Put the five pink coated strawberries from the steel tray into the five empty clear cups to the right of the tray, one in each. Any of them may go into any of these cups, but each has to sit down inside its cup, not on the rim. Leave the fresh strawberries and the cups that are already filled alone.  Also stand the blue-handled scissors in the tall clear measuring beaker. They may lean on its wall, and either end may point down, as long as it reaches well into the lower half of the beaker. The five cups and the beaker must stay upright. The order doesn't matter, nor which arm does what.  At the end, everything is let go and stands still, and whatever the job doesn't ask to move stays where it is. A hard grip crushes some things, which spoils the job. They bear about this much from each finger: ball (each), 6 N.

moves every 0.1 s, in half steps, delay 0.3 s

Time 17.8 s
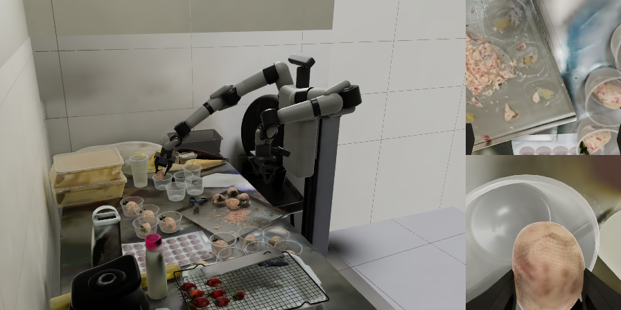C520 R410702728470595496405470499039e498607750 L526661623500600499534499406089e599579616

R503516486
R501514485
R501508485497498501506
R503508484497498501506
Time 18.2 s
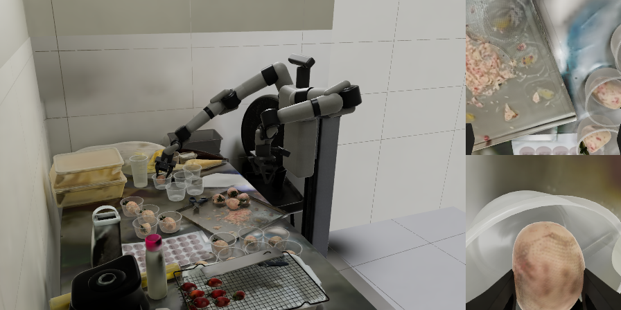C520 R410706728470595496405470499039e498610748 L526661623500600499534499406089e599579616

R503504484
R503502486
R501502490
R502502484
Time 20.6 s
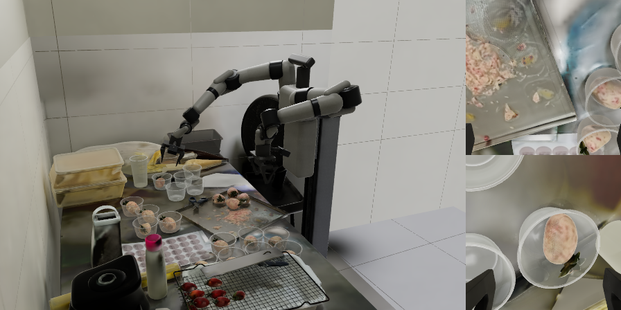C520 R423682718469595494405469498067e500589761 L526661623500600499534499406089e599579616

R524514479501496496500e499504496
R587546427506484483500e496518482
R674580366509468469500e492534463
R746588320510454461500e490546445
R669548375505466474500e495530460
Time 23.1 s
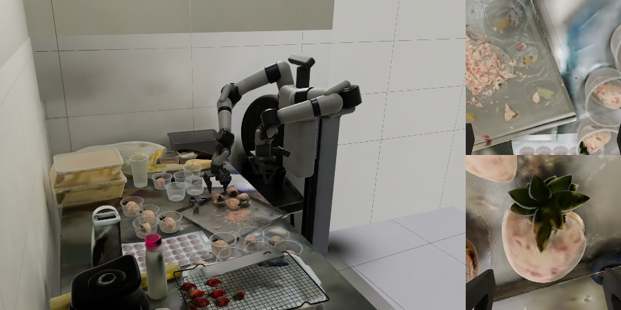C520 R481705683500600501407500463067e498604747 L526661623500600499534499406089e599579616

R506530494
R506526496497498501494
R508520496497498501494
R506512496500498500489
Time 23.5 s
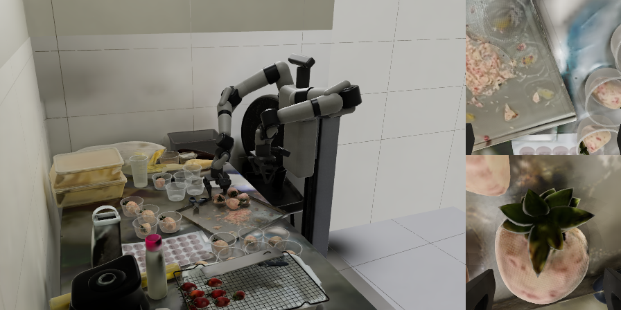C520 R481709683500600501407500463067e499607746 L526661623500600499534499406089e599579616

R503508497500498500493
R504504495
R508504496
R507504498
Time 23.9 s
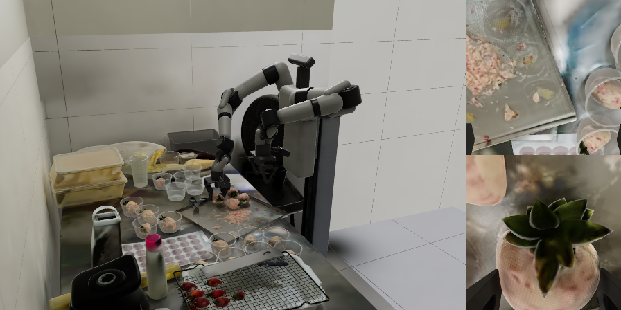C520 R481711683500600500407500463057e499608746 L526661623500600499534499406089e599579616

R507504498
R505490498
R505474498
R504452499
R502434501
R482424534
R468418554
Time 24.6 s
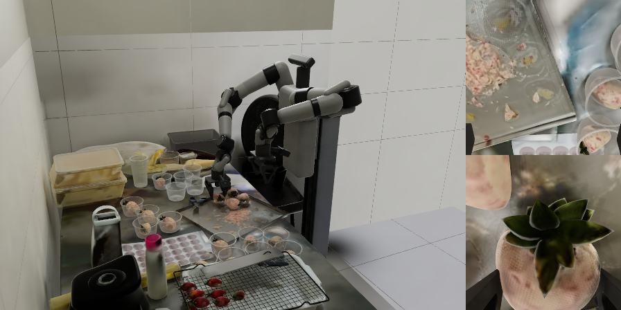C520 R483708682500600500408500461057e499605747 L526661623500600499534499406089e599579616

R459416568
R461418569
R477448541
R490480518
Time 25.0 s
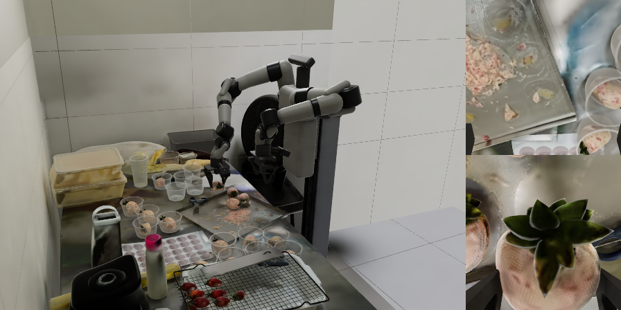C520 R479693690500600501408500461057e499594754 L526661623500600499534499406089e599579616

R505500504
R508502501
R508500501
R508502501
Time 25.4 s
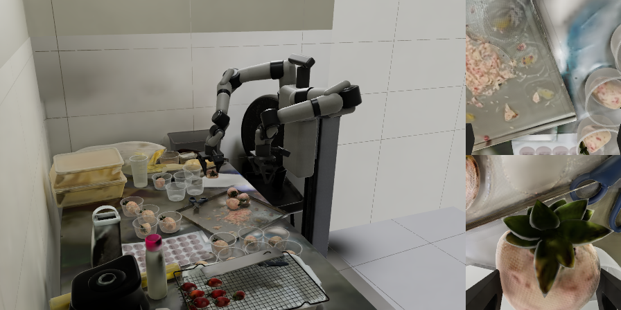C520 R474685695498600500407498462057e500587760 L526661623500600499534499406089e599579616

R506500500
hold
hold
hold
hold
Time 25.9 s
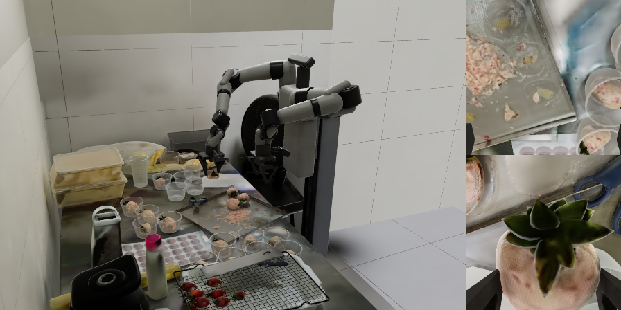C520 R475686695499600500408499462057e500587760 L526661623500600499534499406089e599579616

hold
R486508523500508500500e501500509
R449528586503524497500e506496530
R398544668505548498500e512490555
R356540740506568502500e522484576
R360518758503570510500e527480580
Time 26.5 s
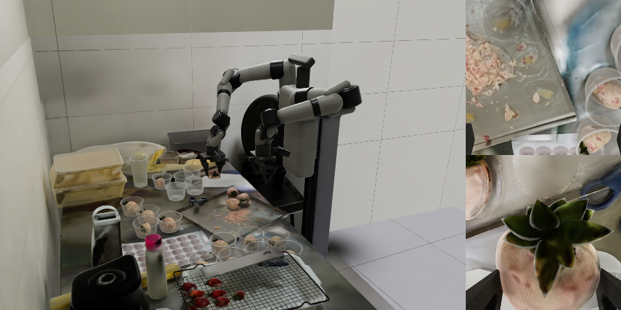C520 R473690703505600500405505470057e502586765 L526661623500600499534499406089e599579616

R391498725500560513500e527482567
R431490647500538513500e520488541
R465490564501516509500e509494516
R487494506
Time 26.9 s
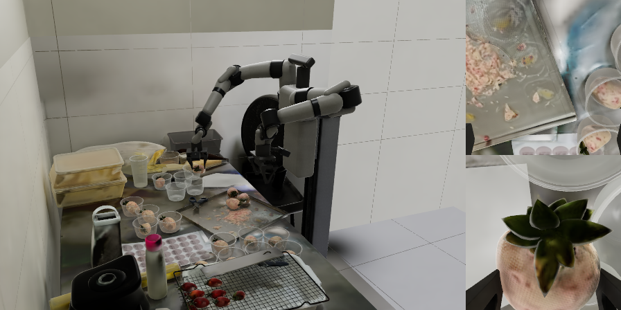C520 R453695747504600500401504510057e505585774 L526661623500600499534499406089e599579616

R491494490
R490494492
R490494492
R491494495
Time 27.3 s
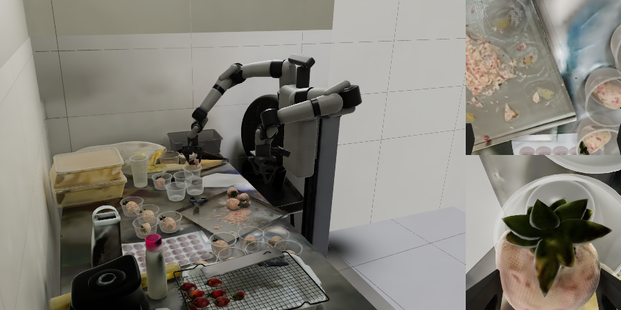C520 R450695757502600502402501518057e507584778 L526661623500600499534499406089e599579616

R492496497
R496498501
hold
hold
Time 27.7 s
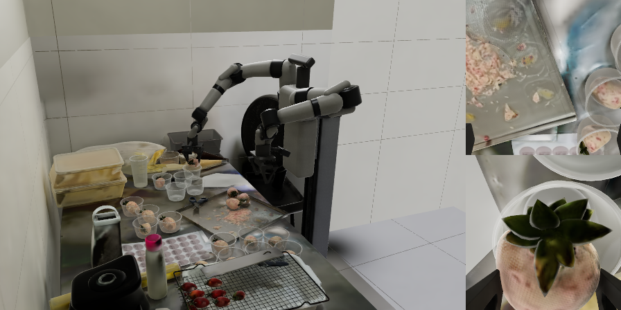C520 R449695756501600501402500517057e506584778 L526661623500600499534499406089e599579616

hold
R492508499
R485516499
R488524498
R504536501
R506526502
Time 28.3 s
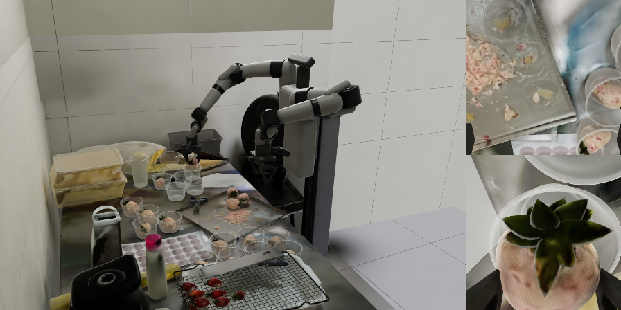C520 R446695755499600500402499518057e506585777 L526661623500600499534499406089e599579616

R501522503
R497526503
R497526503
R503532503
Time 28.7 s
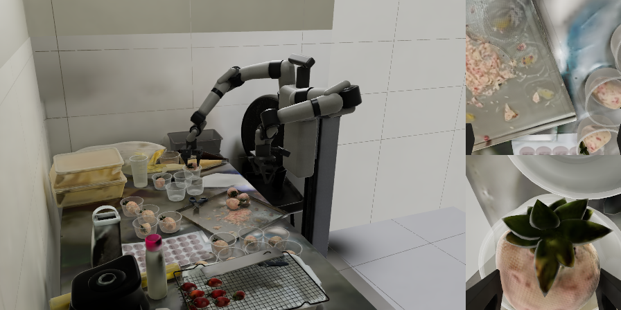C520 R448700755501600501402501518057e504588776 L526661623500600499534499406089e599579616

R501532503
R499524502
R501518503
R499510502500498500506
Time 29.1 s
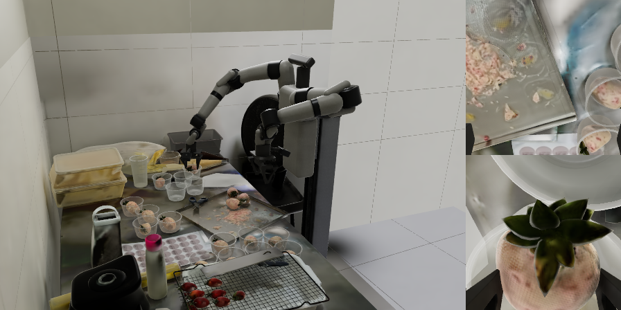C520 R447705755500600501402500518057e503591775 L526661623500600499534499406089e599579616

R499504504500500500506
R499502504
R501504504
R502504507
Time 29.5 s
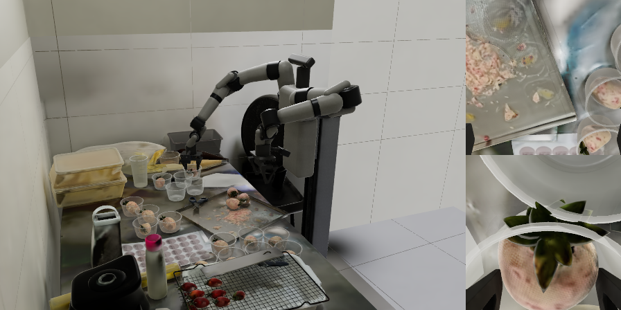C520 R447706754500600500401500517061e503593775 L526661623500600499534499406089e599579616

R502504505
R500492506
R497478509
R500462506
R502446507
R517440487501500498496
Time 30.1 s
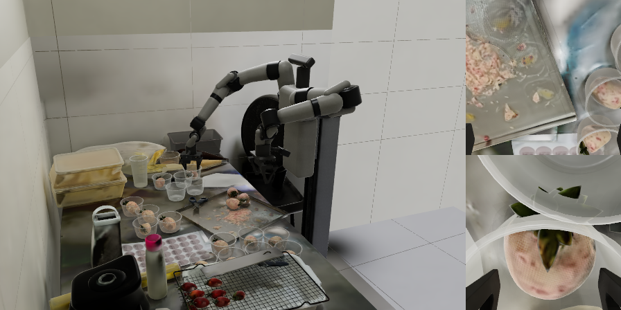C520 R446706754500600500402500517062e503591775 L526661623500600499534499406089e599579616

R535440474
R541438461
R537436466
R519460488
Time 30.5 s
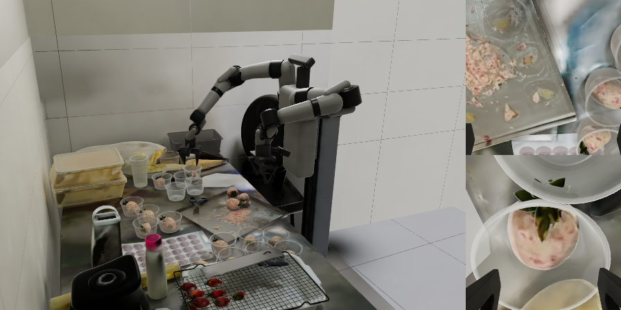C520 R448694751500600500401500517059e506584776 L526661623500600499534499406089e599579616

R508486503
R506502508
R505504510
R504502506
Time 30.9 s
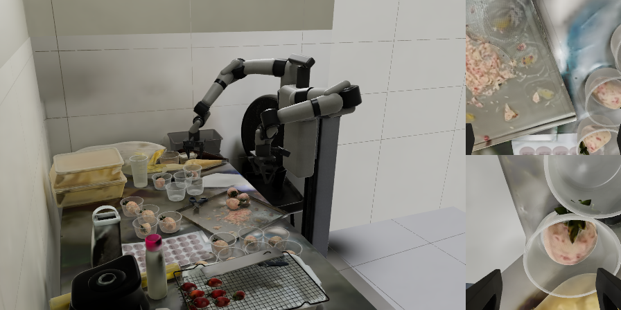C520 R452685745499600499401499516059e508578777 L526661623500600499534499406089e599579616

R503502503
hold
hold
hold
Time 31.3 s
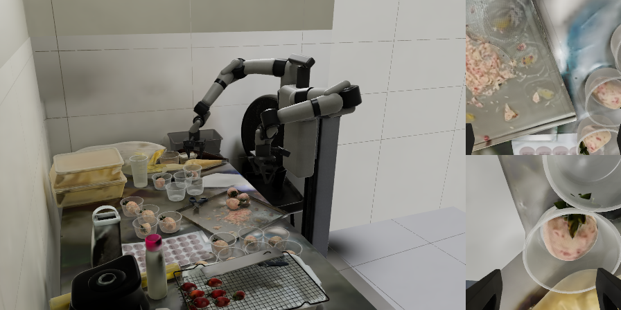C520 R452685747499600500401499517059e508578777 L526661623500600499534499406089e599579616

R509508482500498500500e498504495
R533524435500492500500e486514478
R571544372498482499500e474528455
R615556318497470497500e463542430
R645548299497466497500e463552417
R661534319499464497500e470554415
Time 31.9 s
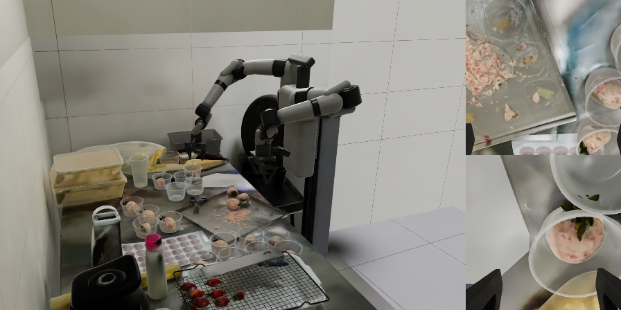C520 R461692734498600502401498512059e505582771 L526661623500600499534499406089e599579616

R661518351499464497500e479550421
R638504385497470497500e487540434
R587496427496480499500e494526458
R535496466498490499500e498510480
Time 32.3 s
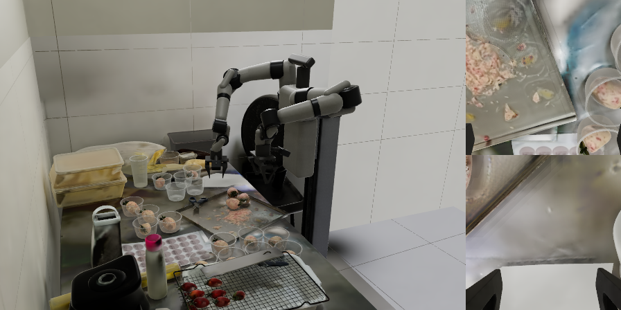C520 R488698705499600502400499491059e501589760 L526661623500600499534499406089e599579616

R504498489
R498498493
R500496494
R500496494
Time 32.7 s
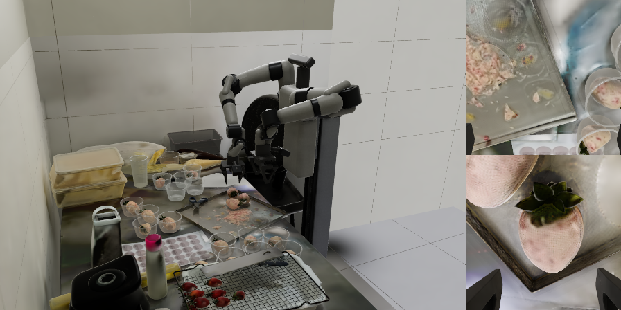C520 R499698696500600501402500482059e499593753 L526661623500600499534499406089e599579616

R498498493
R498498495
R501498496
hold
R501508490
R502516482
R503524486
R504528495
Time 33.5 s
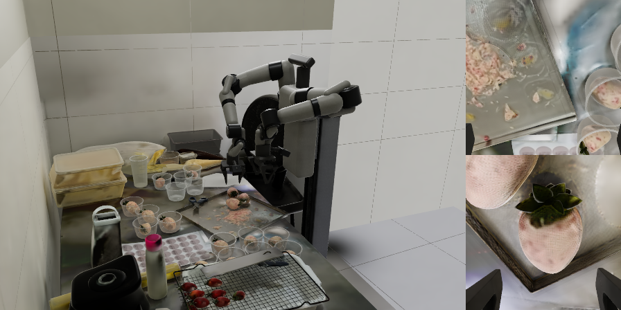C520 R499698695500600501402500482059e499594753 L526661623500600499534499406089e599579616

R500522500
R498522499
R498528499
R499530502
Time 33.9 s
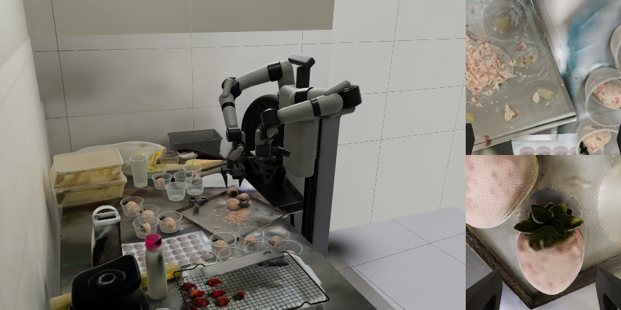C520 R499702693501600501402501483059e499597751 L526661623500600499534499406089e599579616

R501530503
R500530500
R502524501499500502493
R501518503499500502493
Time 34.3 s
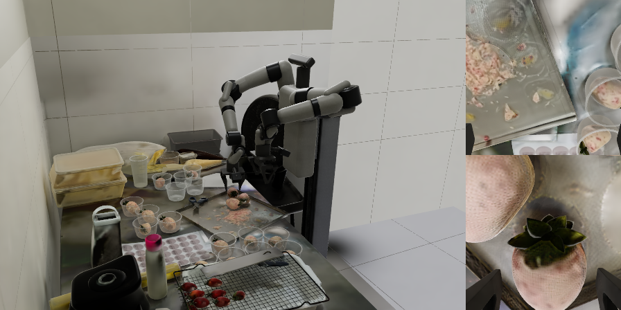C520 R499707692501600500401501483059e499601750 L526661623500600499534499406089e599579616

R497510501499500502489
R497508503501500503493
R499506504
R499504504
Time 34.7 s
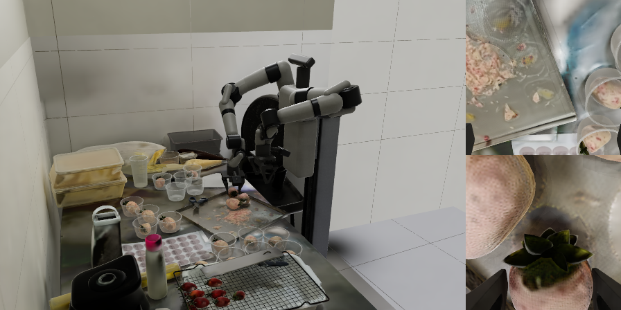C520 R499709692501600500401501483048e499603749 L526661623500600499534499406089e599579616

R499504504
R499504504
R499490504
R499474504
R497450503
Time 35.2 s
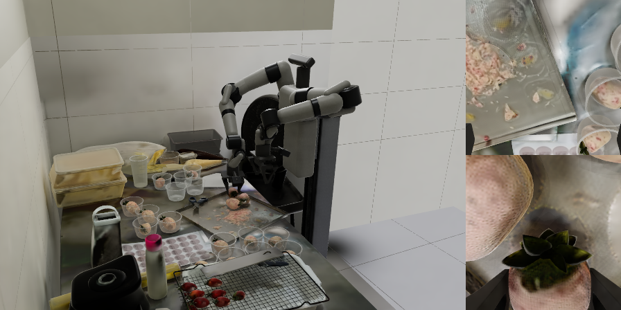C520 R499710692500600500401500483047e499603749 L526661623500600499534499406089e599579616

R497434503
R471426515
R452424528
R440424538
